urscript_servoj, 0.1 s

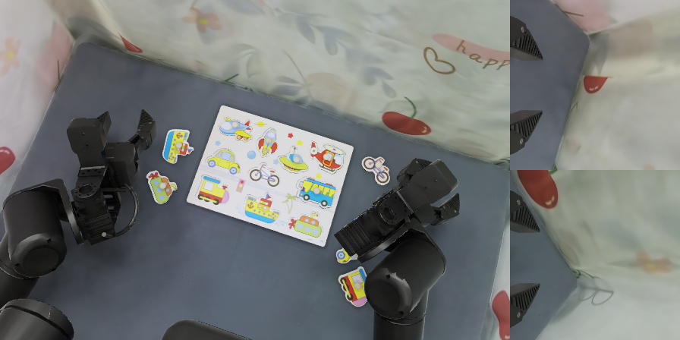R joints -4 -11 12 -129 -59 46 -90, 463 -267 119, 61 -49 -62, -62 -78 1, 63. L joints 24 31 17 -147 75 50 65, 404 331 117, 74 28 -61, 36 -93 0, 63. Camera 173 -3 1015, 23 7 -97, 31 -95 0
servoj([-0.0645, -0.1841, 0.2008, -2.2555, -1.0338, 0.8043, -1.5677]) # right
rq_move(105) # right
servoj([0.4244, 0.5368, 0.2887, -2.5724, 1.3170, 0.8696, 1.1259]) # left
rq_move(107) # left

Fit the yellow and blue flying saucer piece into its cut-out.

servoj([-0.0627, -0.1832, 0.2012, -2.2605, -1.0281, 0.8010, -1.5663]) # right
rq_move(104) # right
rq_move(104) # left
